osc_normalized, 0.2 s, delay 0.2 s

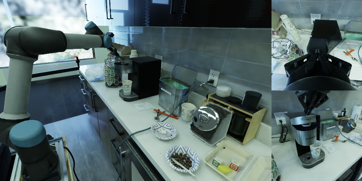R 611 488 382, 68 5 -73, 8 -100 0, 1. Camera 154 -648 599, 45 80 -41, 87 -49 0

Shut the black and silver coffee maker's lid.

[-0.007, -0.002, -0.034, 0.000, 0.000, 0.000, 0.99]
